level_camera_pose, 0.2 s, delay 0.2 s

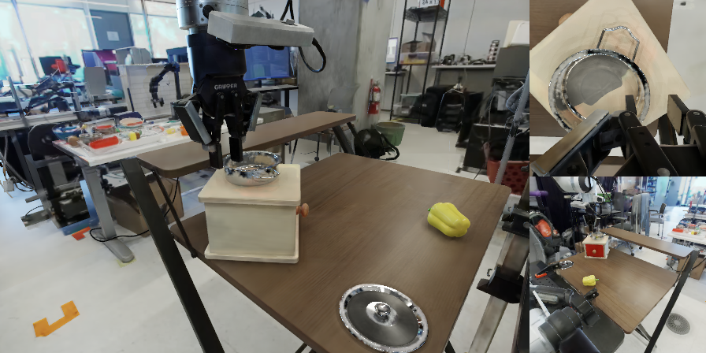R -62 127 400, 0 100 -1, -67 0 -74, 36. Camera 287, -1 37 93, 100 4 0
R485532350500600499433500426036

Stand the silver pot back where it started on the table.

R485538350500600499433499426036
